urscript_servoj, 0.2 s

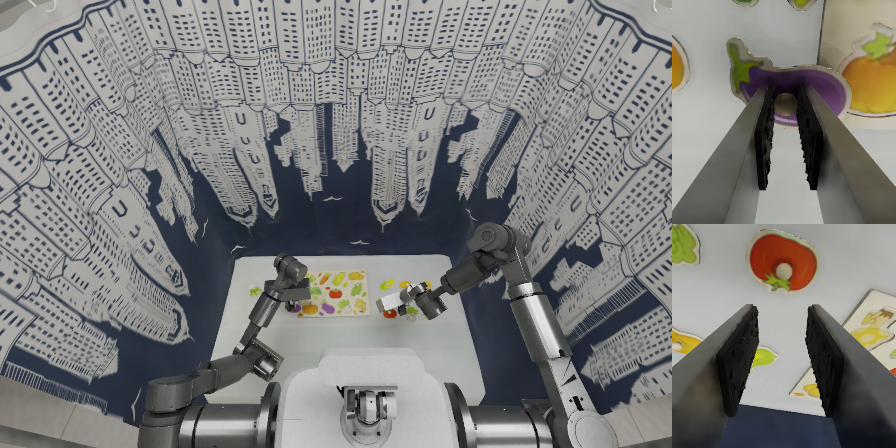R joints 12 98 -53 -98 -116 -35 104, 491 -156 79, 32 12 -94, -35 94 0, 26. L joints -118 -102 120 -91 -6 122 -39, 496 240 38, -4 -1 -100, 7 -100 1, 12. Camera -114 46 1277, 65 1 -76, 1 -100 -1
servoj([0.2079, 1.7107, -0.9264, -1.7143, -2.0194, -0.6105, 1.8174]) # right
rq_move(185) # right
servoj([-2.0522, -1.7877, 2.0998, -1.5883, -0.1130, 2.1291, -0.6869]) # left
rq_move(222) # left

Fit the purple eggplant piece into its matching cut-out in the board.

servoj([0.2022, 1.7047, -0.9301, -1.7165, -2.0304, -0.6109, 1.8206]) # right
servoj([-2.1315, -1.8726, 2.2725, -1.3936, -0.1797, 2.0365, -0.5951]) # left
rq_move(236) # left
